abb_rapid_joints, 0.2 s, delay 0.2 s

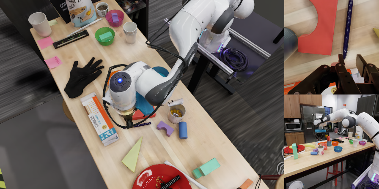R joints 13 49 -11 -59 10 108 31, 765 90 95, -1 1 -100, 48 88 1, 27. Camera 934 366 976, -31 -33 -89, -74 68 0
MoveAbsJ [12.9,48.6,-11.3,-58.9,9.5,107.5,31.1], vmax, fine, tool0;
g_MoveTo 26.8;

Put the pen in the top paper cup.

MoveAbsJ [13.9,50.0,-11.9,-58.2,9.2,108.0,33.7], vmax, fine, tool0;
g_MoveTo 26.7;
